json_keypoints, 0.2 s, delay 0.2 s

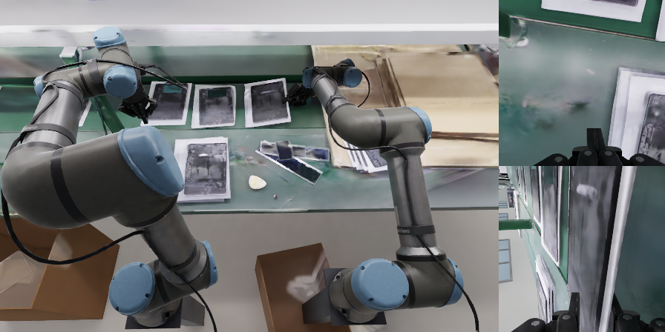R 787 -154 38, -26 88 -41, 8 -40 -91, 26. L 548 374 207, 0 0 -100, 16 -99 0, 0. Camera -115 15 941, 53 0 -85, -2 -100 -1
{"right": {"points": [817.9, -259.1, 86.8, 785.5, -144.6, 59.1, 789.0, -163.2, 16.7]}, "left": {"points": [547.9, 373.6, 327.0, 549.3, 363.9, 206.9, 546.1, 384.1, 207.0]}}

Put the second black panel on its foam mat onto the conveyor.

{"right": {"points": [820.7, -273.0, 85.5, 788.5, -159.9, 52.3, 794.1, -180.1, 10.7]}, "left": {"points": [547.9, 373.7, 326.9, 549.2, 364.1, 206.8, 546.0, 383.9, 206.9]}}
